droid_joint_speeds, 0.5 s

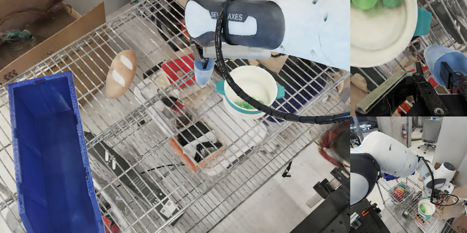R joints 2 59 -15 -75 26 133 10, 744 -86 59, 6 11 -99, 54 83 13, 32. Camera 337 332 855, 38 -28 -88, -60 -80 0

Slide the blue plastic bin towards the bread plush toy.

[0.06, -0.25, -0.06, -0.12, -0.04, -0.14, 0.05, 0.62]
